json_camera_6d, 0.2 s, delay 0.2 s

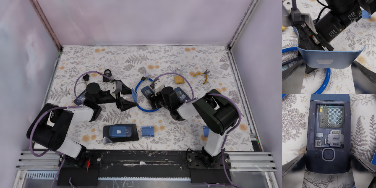R 74 25 1059, -51 -34 79, 79 -54 28, 58. L -27 19 887, 99 -11 5, 11 85 -52, 58. Camera 950, -2 -50 -86
{"right": {"position": [0.074, 0.025, 1.059], "rotation": [-0.337, -0.769, -0.543, 0.793, -0.543, 0.277], "gripper": 0.058}, "left": {"position": [-0.027, 0.019, 0.887], "rotation": [-0.015, -0.518, -0.855, 0.114, 0.849, -0.516], "gripper": 0.058}}

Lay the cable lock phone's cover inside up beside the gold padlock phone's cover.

{"right": {"position": [0.073, 0.015, 1.044], "rotation": [-0.319, -0.752, -0.576, 0.793, -0.545, 0.272], "gripper": 0.077}, "left": {"position": [-0.027, 0.019, 0.887], "rotation": [-0.015, -0.518, -0.855, 0.114, 0.849, -0.516], "gripper": 0.018}}
